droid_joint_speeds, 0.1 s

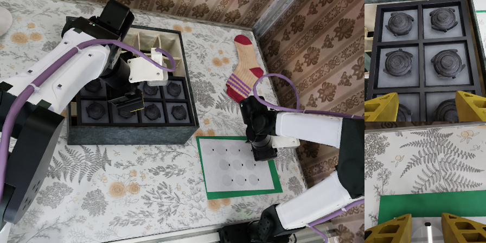R joints -1 99 40 -32 44 92, 238 -427 22, -2 -70 -71, -100 5 -2, 26. L joints -29 111 88 -43 34 56, 352 6 145, 3 -66 -75, -100 1 -5, 49. Camera 2 197 723, 39 -41 -82, -18 -91 38

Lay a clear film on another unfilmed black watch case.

[0.00, 0.00, 0.00, 0.00, 0.00, 0.00, 0.73, -0.24, -0.19, -0.41, 0.46, -0.31, -0.63, 0.48]
